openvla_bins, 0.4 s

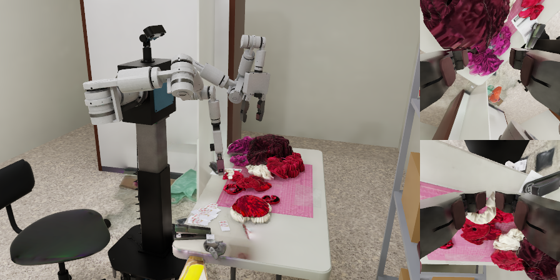R 60 173 1977, 11 89 43, 1 -44 90, 21. L 245 -122 2237, -10 94 32, -88 7 -47, 102. Camera 900, 0 -94 -34

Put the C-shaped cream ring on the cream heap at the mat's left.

211 94 174 141 90 84 51 128 128 128 128 128 128 255
